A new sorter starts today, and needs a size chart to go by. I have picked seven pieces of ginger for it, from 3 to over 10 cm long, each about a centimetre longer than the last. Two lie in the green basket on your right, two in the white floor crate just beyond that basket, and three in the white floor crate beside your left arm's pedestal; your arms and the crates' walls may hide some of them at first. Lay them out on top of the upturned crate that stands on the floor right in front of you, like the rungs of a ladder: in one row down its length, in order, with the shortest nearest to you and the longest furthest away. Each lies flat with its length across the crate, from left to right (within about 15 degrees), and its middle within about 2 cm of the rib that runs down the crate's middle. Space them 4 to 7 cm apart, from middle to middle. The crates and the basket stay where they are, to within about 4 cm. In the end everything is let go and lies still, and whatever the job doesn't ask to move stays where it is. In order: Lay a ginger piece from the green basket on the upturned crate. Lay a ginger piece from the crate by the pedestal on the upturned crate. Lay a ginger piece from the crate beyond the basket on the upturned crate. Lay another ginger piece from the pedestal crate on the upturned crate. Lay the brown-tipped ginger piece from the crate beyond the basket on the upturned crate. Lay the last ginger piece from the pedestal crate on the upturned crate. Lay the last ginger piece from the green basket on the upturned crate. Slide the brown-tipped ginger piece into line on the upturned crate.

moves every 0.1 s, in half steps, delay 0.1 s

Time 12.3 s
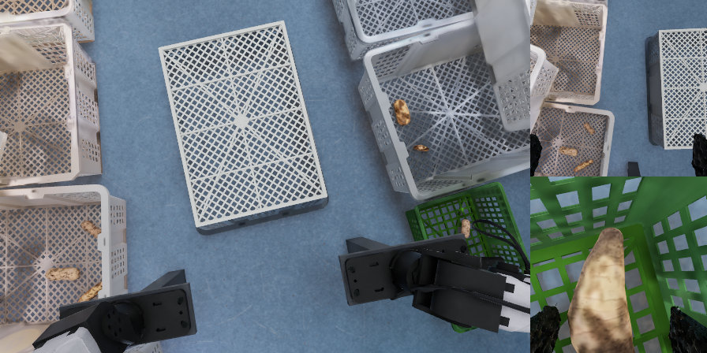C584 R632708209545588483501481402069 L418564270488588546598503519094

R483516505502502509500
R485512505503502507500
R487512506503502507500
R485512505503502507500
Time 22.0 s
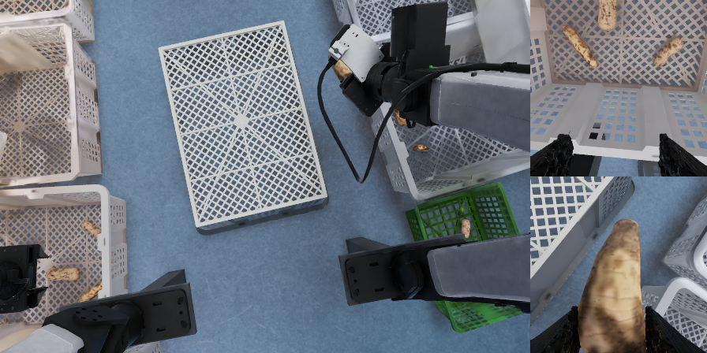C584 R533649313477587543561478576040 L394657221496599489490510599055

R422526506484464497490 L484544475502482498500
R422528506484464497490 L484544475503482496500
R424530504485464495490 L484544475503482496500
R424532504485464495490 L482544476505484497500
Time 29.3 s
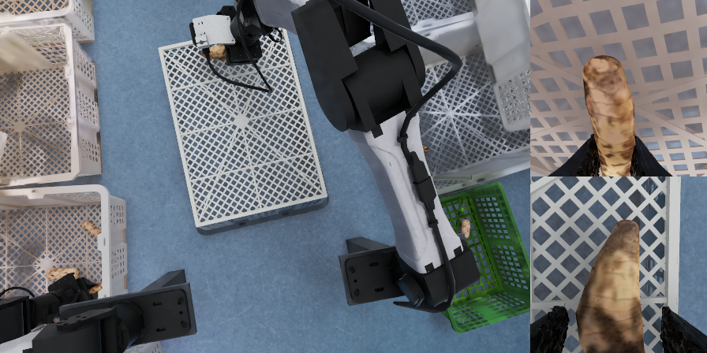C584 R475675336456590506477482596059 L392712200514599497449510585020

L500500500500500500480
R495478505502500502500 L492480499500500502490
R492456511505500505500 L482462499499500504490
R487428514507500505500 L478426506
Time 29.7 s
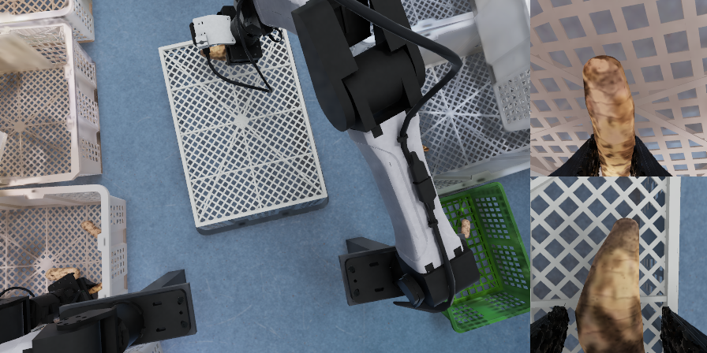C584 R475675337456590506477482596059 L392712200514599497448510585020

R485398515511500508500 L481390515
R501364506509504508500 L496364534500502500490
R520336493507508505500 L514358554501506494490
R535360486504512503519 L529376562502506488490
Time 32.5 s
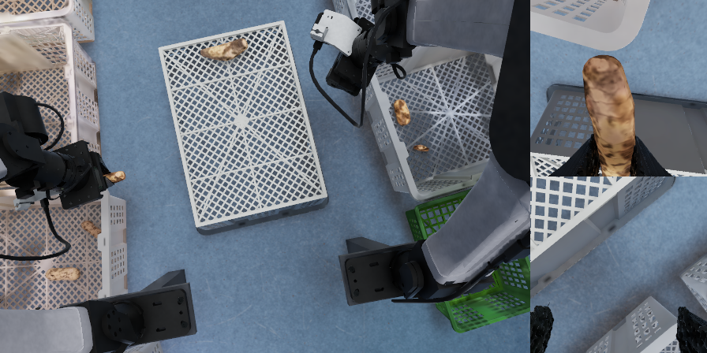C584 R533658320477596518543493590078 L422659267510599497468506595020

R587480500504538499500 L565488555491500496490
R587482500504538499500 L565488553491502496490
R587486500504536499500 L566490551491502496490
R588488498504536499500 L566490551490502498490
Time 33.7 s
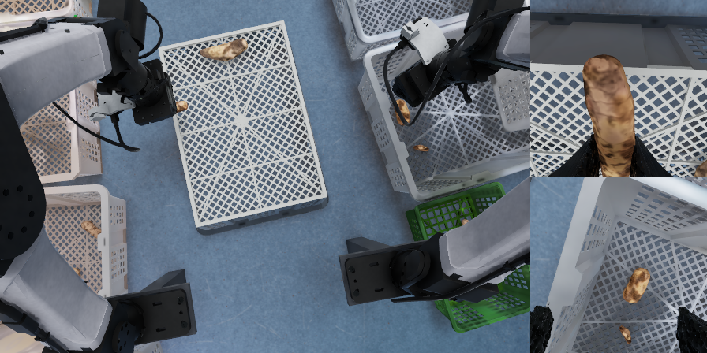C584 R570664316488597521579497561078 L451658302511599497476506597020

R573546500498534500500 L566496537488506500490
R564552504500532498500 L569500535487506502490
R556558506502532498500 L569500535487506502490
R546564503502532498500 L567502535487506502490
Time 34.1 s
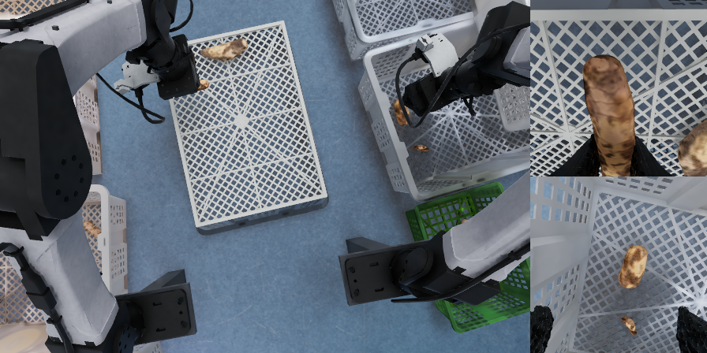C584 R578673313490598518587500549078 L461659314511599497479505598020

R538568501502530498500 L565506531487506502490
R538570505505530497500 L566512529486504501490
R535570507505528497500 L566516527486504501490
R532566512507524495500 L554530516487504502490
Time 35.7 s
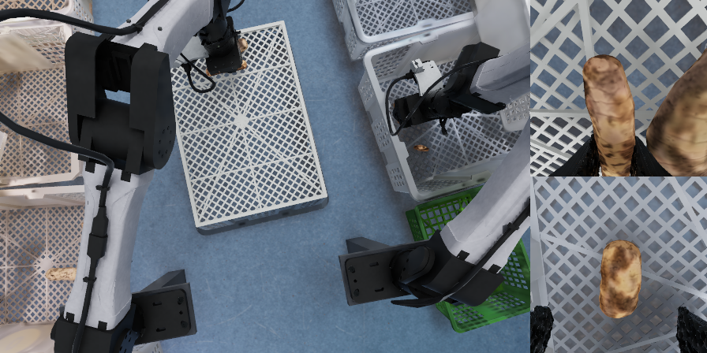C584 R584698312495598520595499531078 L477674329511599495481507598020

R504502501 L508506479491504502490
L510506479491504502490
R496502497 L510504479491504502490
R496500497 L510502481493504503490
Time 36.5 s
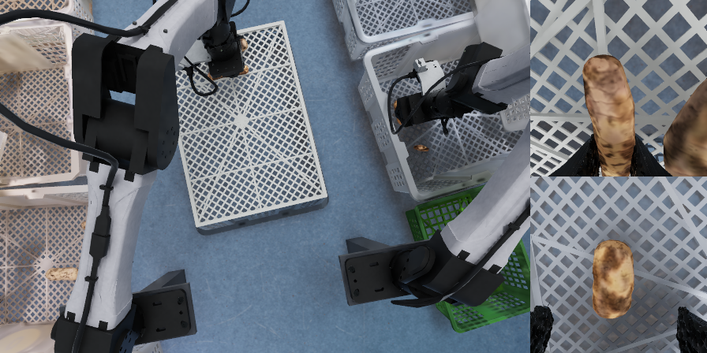C584 R585698312495598520596499528078 L478675327511599492482510598020

L498496498
hold
hold
hold
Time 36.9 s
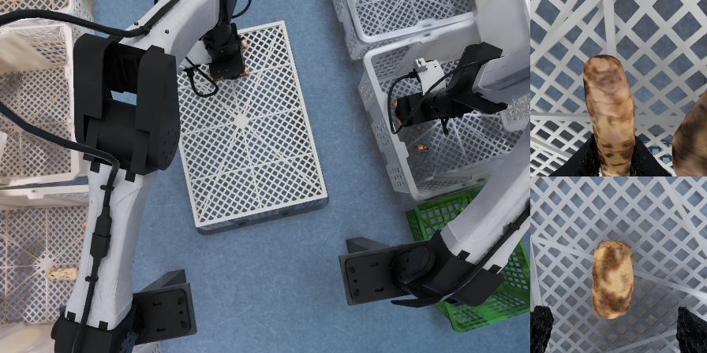C584 R585698312495598520596499528078 L479675326510599491483511598020

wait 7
R499520508502500498500 L500498502500500500517
R499538516 L500498502500500500517
R497540514 L500498502500500500514
R498540512
R499532516
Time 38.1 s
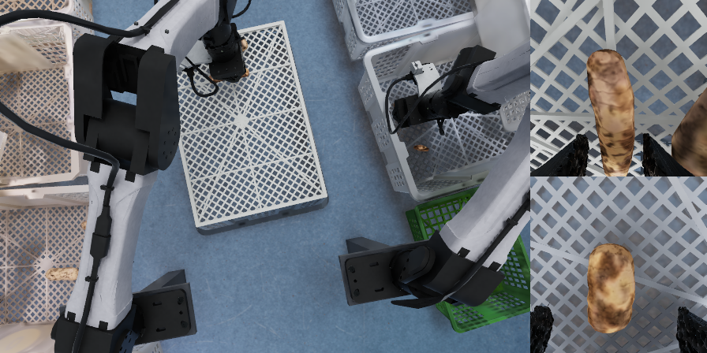C584 R585703312495598519596500528078 L479675326510599491483511598036

R500530522507500497500
R498520520507500497500
R495516513507500497500
R493516513
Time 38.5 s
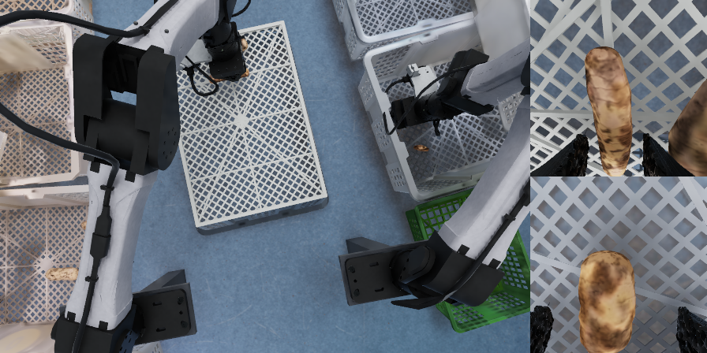C584 R585708313495598519596500528078 L479675326510599491483511598036

R493518513
R493520513
R495514513
R496508511504500499500
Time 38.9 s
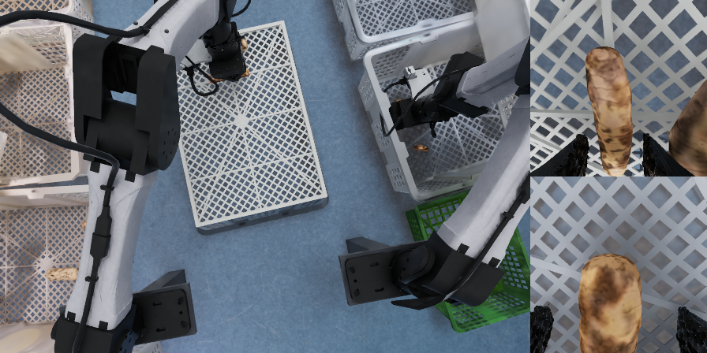C584 R584710313495598519596500528078 L479675326510599491483511598036

R495506507
R495506507
R495508507
R495506507
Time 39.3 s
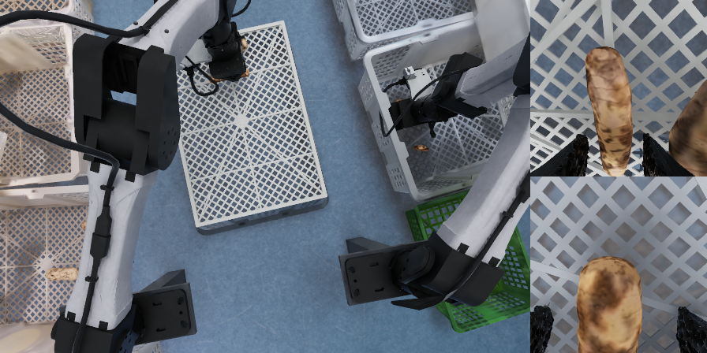C584 R584711313495598519596500528078 L479675326510599491483511598036

R494504509
R496502511504500499460
R496502511504500499460
R496502509502500498460
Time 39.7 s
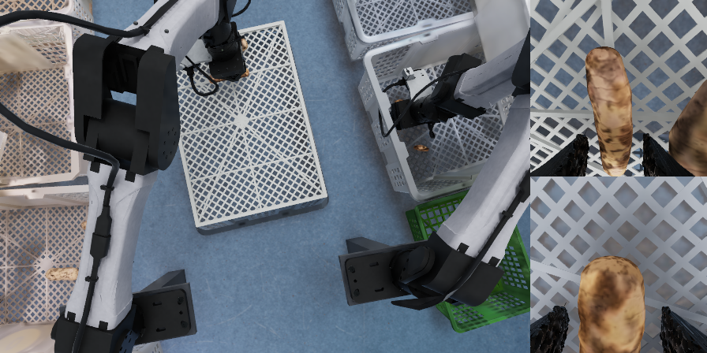C584 R584711313495598519596500528049 L479675326510599491483511598036

R497502506502500498461
R499502504502500498466
R500502502502500500466
R499502504502500500466
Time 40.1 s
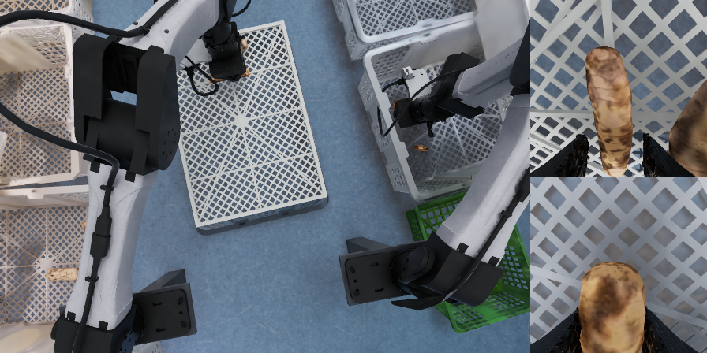C584 R584711313495598519596499528035 L479675326510599491483511598036

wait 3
R502488511504500499490 L502480509504500499500
R507474518507500497490 L505458515509500498500
R509450516509498498490 L506420522511500498500
R511426516509498498490 L507384526513500496500
R506390511507494497490 L484356511511502498535
R505360515507488497490 L464336499513504498535
R498354512504484499490 L451364481510506500518
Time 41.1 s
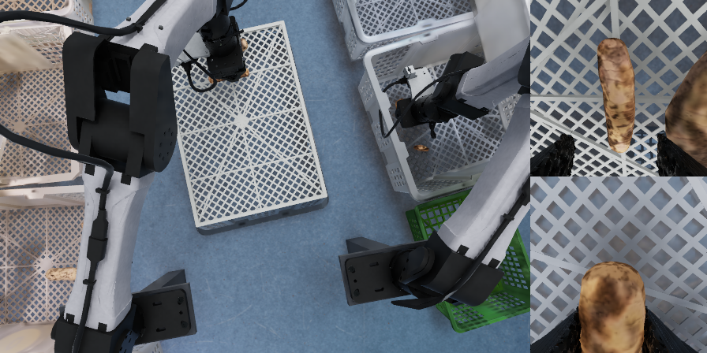C584 R584705313496598522596497528035 L478666326510599492484510598061

R486366497498478502490 L438410464504506501500
R475396479491478504490 L440454464502506502500
R464406465487476506490 L442478463503508505500
R459406460486474508490 L447476470507510503500
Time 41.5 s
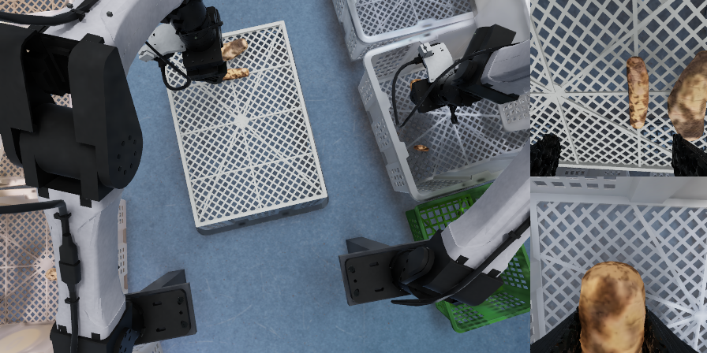C584 R584687318498596526594493535035 L470655320510599489486512598070

R460406462486474508490 L454466485516508501500
R453404467491472506490 L449462499522508502500
R442406463491470506490 L445466498522508502500
R437416456488472508490 L448472496522508504500
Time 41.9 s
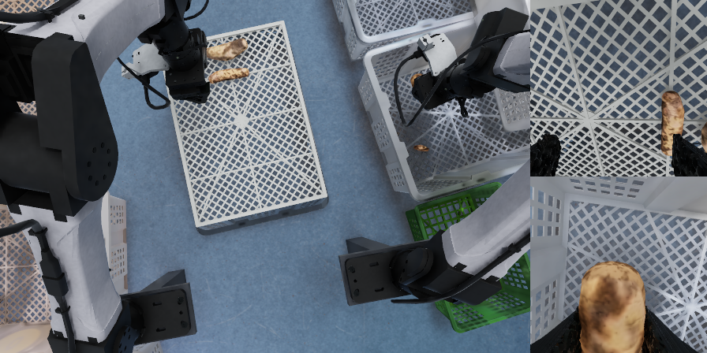C584 R580676316495597524589493545035 L464656311510598485490516598070

R429424454488470508490 L441476487521508506500
R427430454489470506490 L433478479521510508500
R420432450489468506490 L425478476521512508500
R419438452491468506490 L421478477524512511500
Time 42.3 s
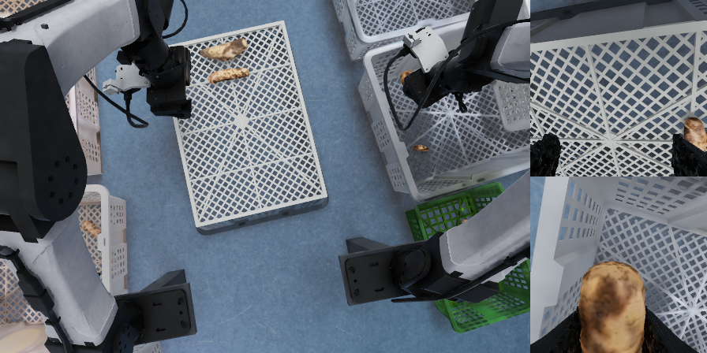C584 R570667314492597522582494557035 L456657303510598484494516598070

R423444453491468506490 L419480475526514511500
R427452454491470506490 L422480471526514511500
R425458453491470506490 L422480473526516511500
R425460453493470505490 L422482473526516511500
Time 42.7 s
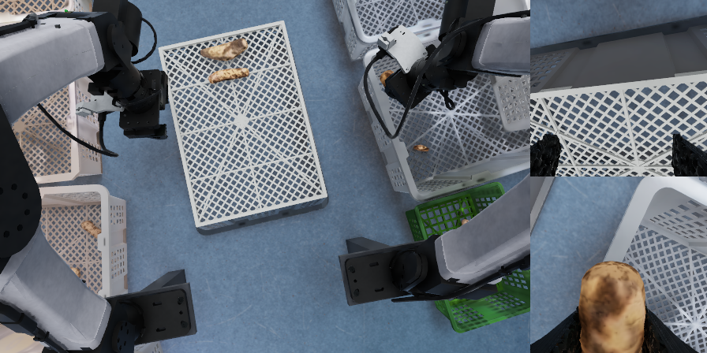C584 R559662312489598519572495569035 L445657293508599486498514599070

R425462453493470505490 L422484471526516513500
R427464456493470505490 L423488467526516513500
R429466458493470505490 L421488467526516513500
R429468456491470504490 L421490467526516513500
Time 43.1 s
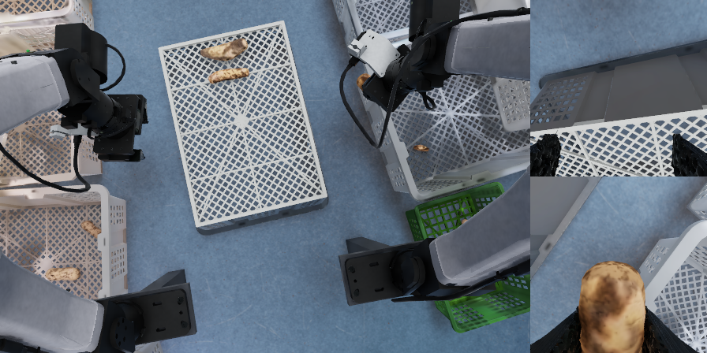C584 R547659310486598517561495579035 L436657283507599490504510599070

R429470454491470504490 L421492467528518515500
R431470456491470502490 L423494465527518517500
R432470461493470503490 L423494463525518517500
R434468463495468503490 L421496463525518517500
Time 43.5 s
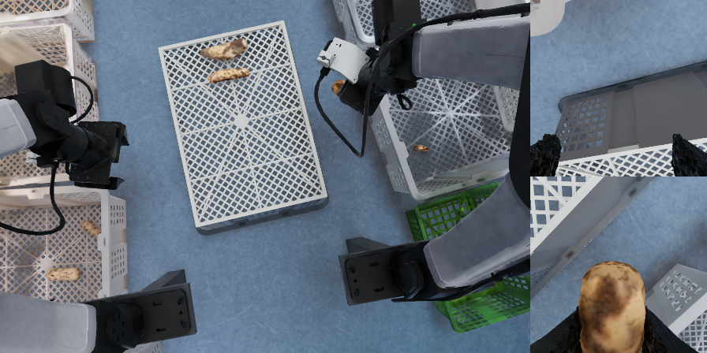C584 R535659307484598513548496588034 L426659272506600494509505599070

R435468467495468503490 L420498463525520517500
R434468473495468503490 L422498459525520519500
R431468477495468503490 L422500459525522519500
R431472479495468503490 L424502459525522519500
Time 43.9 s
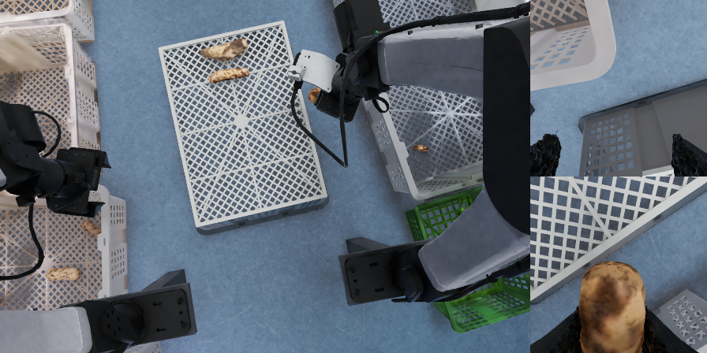C584 R524658304482598510533496594034 L417661261505600499514500599070

R434478473493468503490 L422504461523522519500
R437488466490468500490 L426508462523522519500
R440494464488466500490 L426510462523524519500
R440498462486466499490 L429516458523524519500
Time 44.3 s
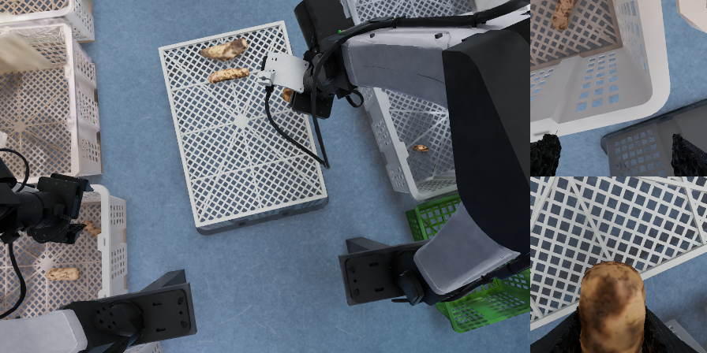C584 R511656304479597510517493598034 L407663250503600503519496598070

R442498463488466498490 L434526461521526518500
R442498463488466498490 L440538460519526516500
R442498463488466498490 L446546461518526514500
R445502465488466498490 L449554470519526516500
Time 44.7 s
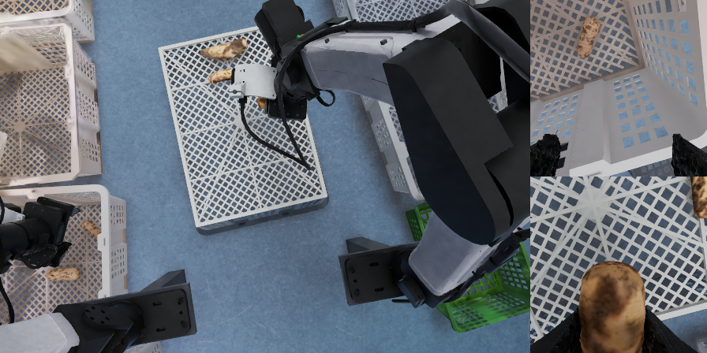C584 R500658302478597507501493600034 L399669241502600508526492596070

R447504466488466498490 L449562478519526518500
R448508464487466495490 L450566485519524518500
R454518465487468495490 L449568492517522519500
R462528466487470495490 L438568503516520523500
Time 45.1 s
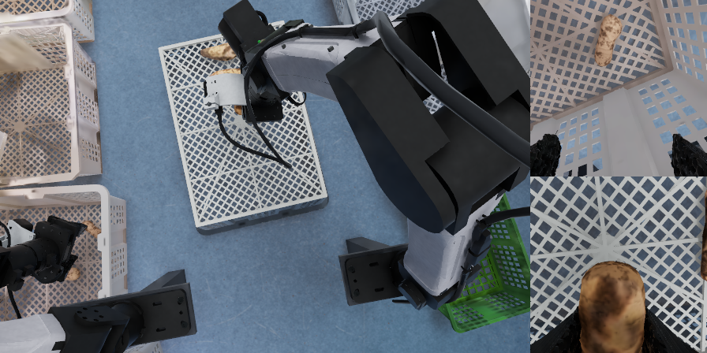C584 R488660300478597503485493599034 L397681233506599511533487593070

R472532466487474495490 L437566509516518523500
R487522471489480496490 L445542512514514523500
R493518482492488500490 L452534515512508521500
R495516495495492503490 L459528521512506521500
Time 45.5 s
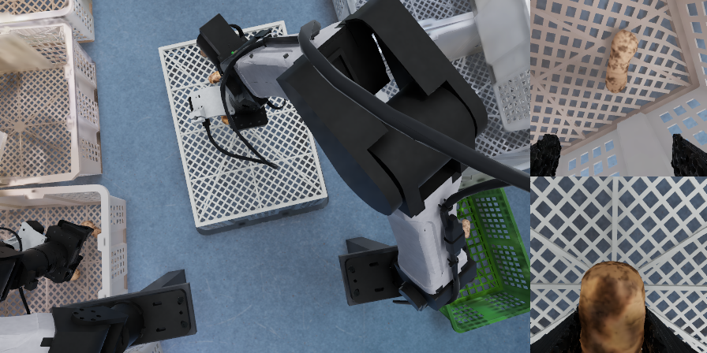C584 R483667298479598499474495597034 L394692231505599514540485591070

R493518503499494506490 L466532520511504516500
R491510504499494506490 L470518517510502514500
R494506501499496506490 L470504517510500514500
R496504497497496504490 L471494515509500516500
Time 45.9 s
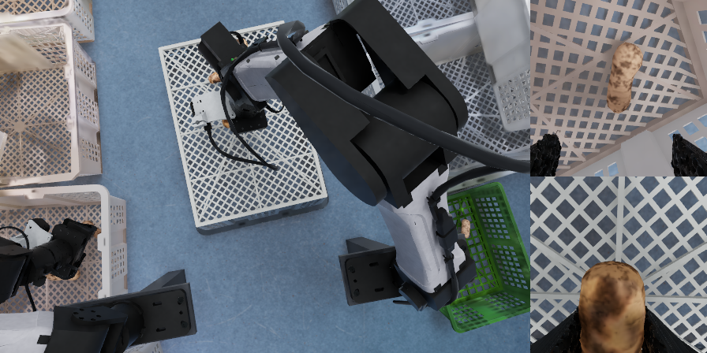C584 R483671298479598498473496596034 L392698232504599515542485589070

R501508494495496503490 L477492514508500514500
R504508491494496501490 L479492512506500511500
R507506487492496500490 L484492511506500509500
R509504485492496499490 L486492510506500509500
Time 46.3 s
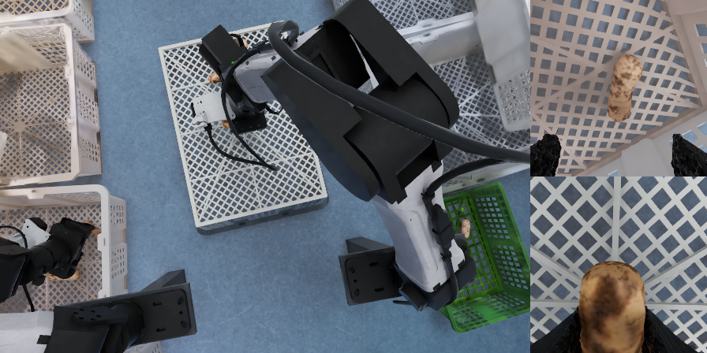C584 R482674298479598499473495596034 L391698233501599516542485589070

R509504483490496498490 L488494508505500507500
R509502485490496498490 L493494505
R507498487492496499490 L500494502
R504492491494496501490 L502496500
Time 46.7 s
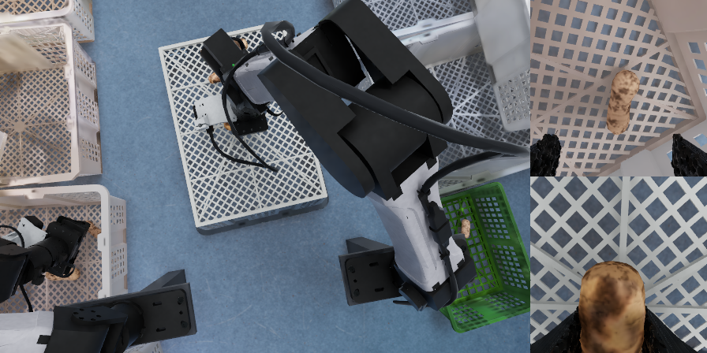C584 R483676297480598498473497596034 L389698234498598519543484589070

R501490492494496501490 L498496500
R501490492494496501490 L494496501
R501490492494496501490 L494496501
R503490493494496501490 L496496501
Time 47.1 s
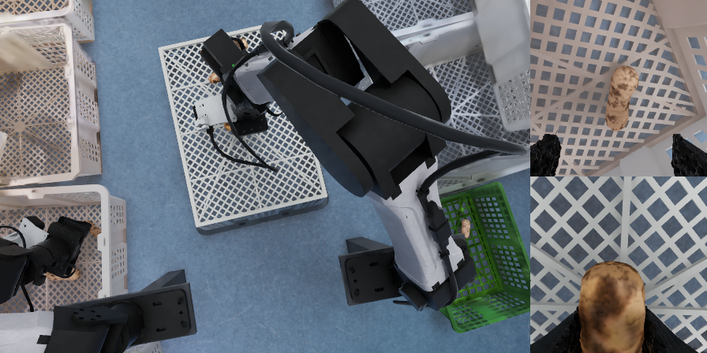C584 R483676297480598497472497596034 L389698234498598519543484589070

R506492491494498499490 L496496501
R508494491 L496496501
R507494493
R504494499
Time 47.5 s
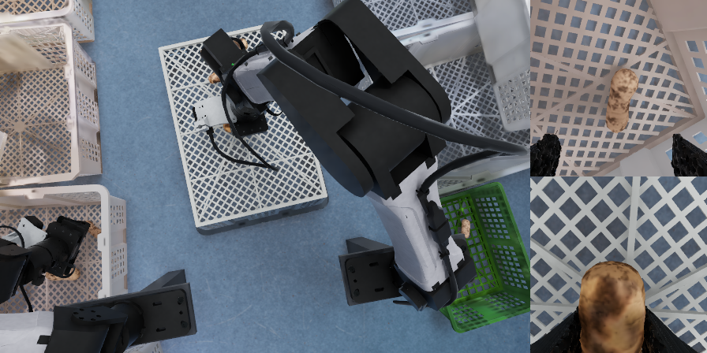C584 R483675296480598495471499596034 L389697234497598519543484589070

R502494500
R500492502
R497494504
R497494504
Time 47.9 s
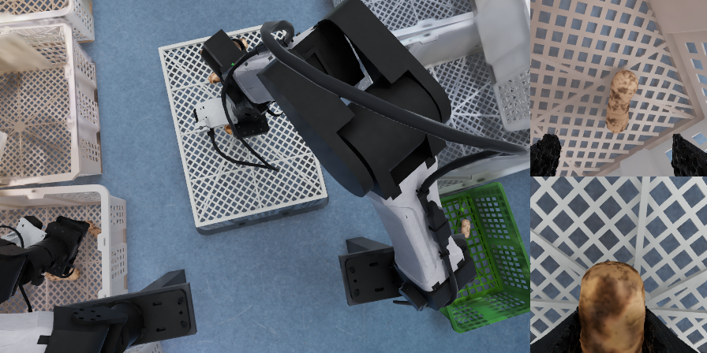C584 R483675295480598494471500596034 L388697234497598519543484589070

R497494506
R497494504
R497494504
R497494504
R497494504
R497494504
R497494504
R497494504
R497496504
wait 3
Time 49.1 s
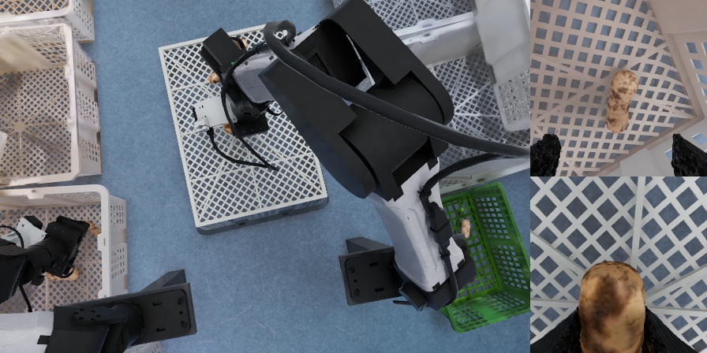C584 R483675295480598494471500596034 L388697234497598519543484589070

R500500500500500500520 L492520511500502502500
R500500500500500500520 L486538520501504504500
R500500500500500500518 L491540517
L499552514
L507552507
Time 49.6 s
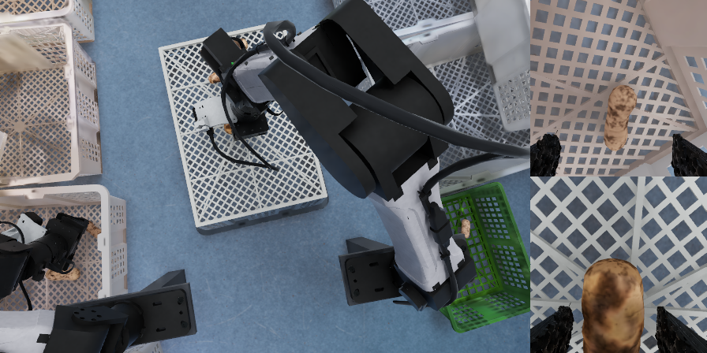C584 R483675295480598494471500596053 L387700236496598520545484588070

L507550505
L509544504
L510540502
L512538500
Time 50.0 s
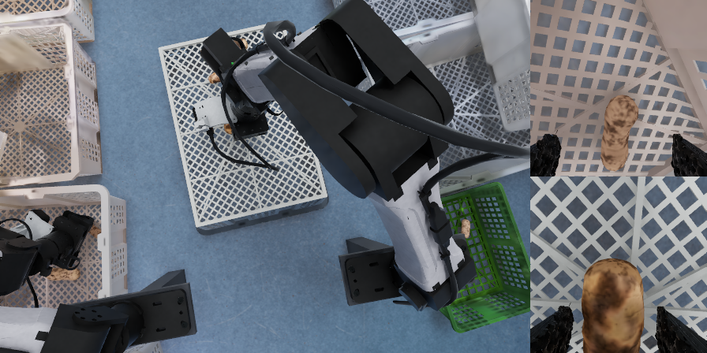C584 R483675295480598494471500596053 L387705237496598520546484587070

L512536500499496496500
L515530497497496495500
L517526495497496493500
L522526494497494493467
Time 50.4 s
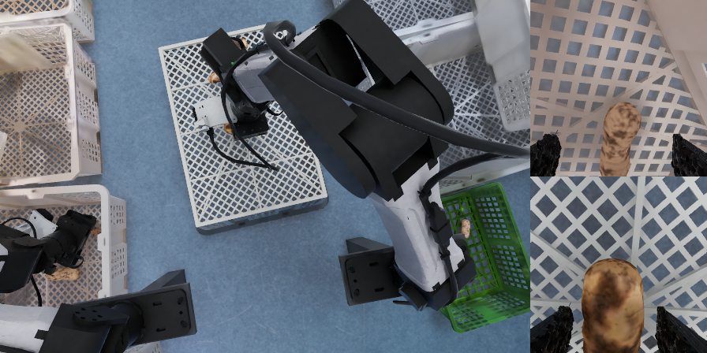C584 R483675295480598494471500596053 L387707237496598520547484587070

L522528494497494493467
L519528495497494495482
L515526497499496496500
L511522498
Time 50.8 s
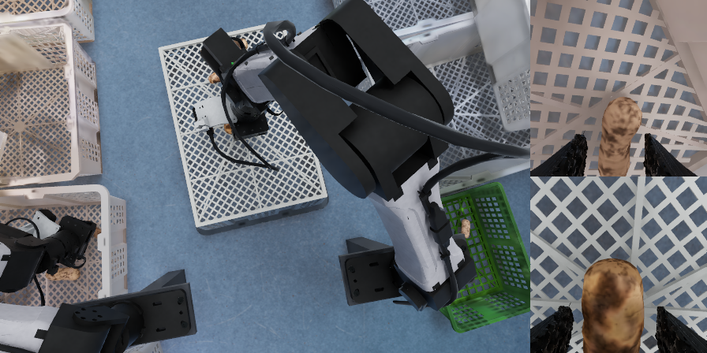C584 R483675295480598494471500596053 L388709237497598519546484587037

L511520496498496498500
L511520496499494496463
L513520496499494496463
L513518494497496495480
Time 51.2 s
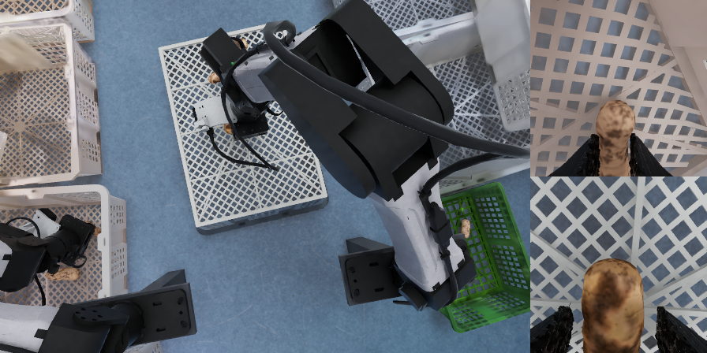C584 R483675295480598494471500596053 L388709238497598521546483587020

L512518492494496497480
L512518492494496497480
L512518492494496497490
L512518492494498497490
